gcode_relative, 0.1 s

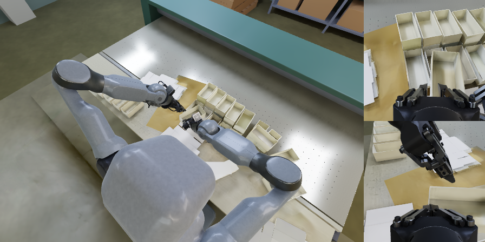R 441 269 153, 17 68 -71, 98 -21 3, 3. L 486 300 205, 55 -17 -82, -22 -97 6, 24. Camera 14 -103 1092, 39 34 -86, 67 -75 0

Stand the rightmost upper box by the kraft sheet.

T1 G91 G1 X0.1 Y-0.3 Z-0.3 A0.0 B0.0 C0.0 S0.7
T2 G91 G1 X8.2 Y-2.1 Z-10.9 A0.2 B0.0 C-0.2 S24.9
